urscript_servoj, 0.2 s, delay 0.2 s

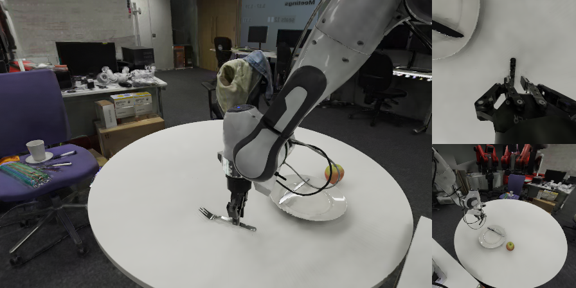R joints 9 32 0 -122 -1 153 -11, 551 95 33, -2 0 -100, -36 93 1, 35. Camera 179 568 566, 63 -64 -43, -72 -70 0
servoj([0.1590, 0.5498, 0.0074, -2.1366, -0.0185, 2.6753, -0.1876])
rq_move(154)

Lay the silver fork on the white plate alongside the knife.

servoj([0.1544, 0.6023, 0.0066, -2.1123, -0.0260, 2.7219, -0.2033])
rq_move(152)
